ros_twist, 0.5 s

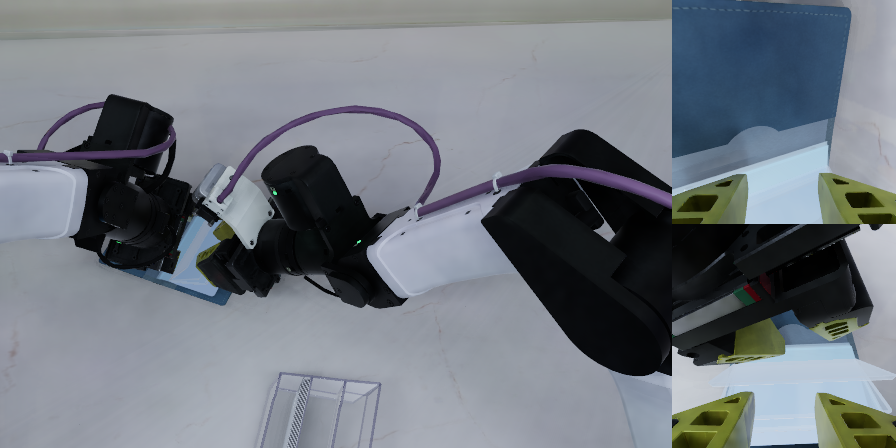R 342 120 48, 36 78 -52, 91 -42 -1, 32. L 379 168 26, 43 -15 -89, 83 -32 46, 39. Camera -98 -5 710, 58 -2 -82, -3 -100 0

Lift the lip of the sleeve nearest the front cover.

right_twist: {linear: {x: 0.000, y: -0.001, z: -0.003}, angular: {x: 0.00, y: 0.00, z: 0.00}}
right_gripper: {position: 0.032}
left_twist: {linear: {x: 0.001, y: -0.001, z: 0.000}, angular: {x: 0.00, y: 0.00, z: 0.00}}
left_gripper: {position: 0.040}
